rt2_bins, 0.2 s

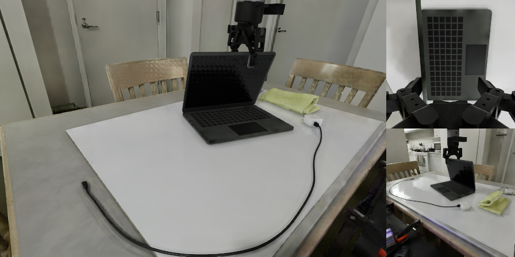R 597 -27 198, 0 0 -100, -95 31 0, 85. Camera 193 511 307, 66 -59 -46, -64 -76 5

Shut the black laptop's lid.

0 102 136 115 128 128 128 0
